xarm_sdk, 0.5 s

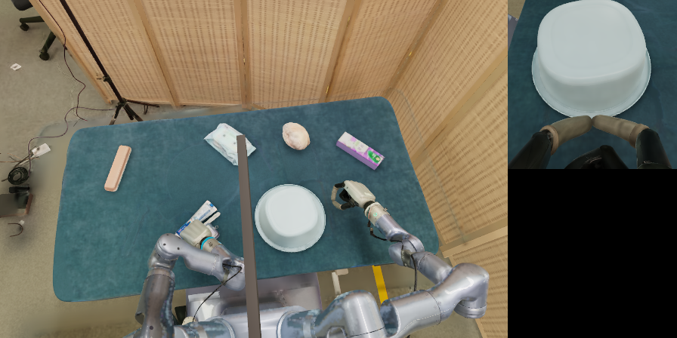R 388 -304 111, -4 67 -74, 100 5 0, 0, tips 7 103 104, -4 108 139, -13 81 90, -30 76 87, -48 78 84. L 329 156 33, 13 -22 -97, 79 61 -3, 60, tips 7 82 129, 23 134 143, 29 76 97, 41 77 77, 57 76 69. Camera 19 -9 1231, 42 -3 -91, -9 -100 -1
right.set_servo_cartesian([388.4, -304.4, 111.4, -179.7, -42.1, 92.7])
right.set_gripper_position(0)
right.move_thumb(7.1, 103.3, 104.2)
right.move_index(-4.1, 108.4, 138.8)
right.move_middle(-13.3, 80.8, 90.2)
right.move_ring(-30.0, 75.9, 86.6)
right.move_little(-48.2, 77.5, 84.0)
left.set_servo_cartesian([329.1, 155.7, 32.7, -178.0, 14.6, 128.0])
left.set_gripper_position(508)
left.move_thumb(7.2, 82.0, 129.4)
left.move_index(23.0, 133.6, 142.9)
left.move_middle(29.0, 76.0, 96.9)
left.move_ring(40.6, 76.7, 76.7)
left.move_little(56.7, 75.6, 69.0)

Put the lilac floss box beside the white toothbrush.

right.set_servo_cartesian([388.2, -304.2, 111.7, -179.7, -42.1, 92.7])
right.move_thumb(7.1, 103.3, 104.3)
right.move_index(-4.0, 107.9, 138.6)
left.set_servo_cartesian([329.0, 155.6, 26.3, -178.1, 14.9, 127.6])
left.set_gripper_position(662)
left.move_thumb(7.7, 78.1, 132.3)
left.move_index(22.7, 137.7, 143.0)
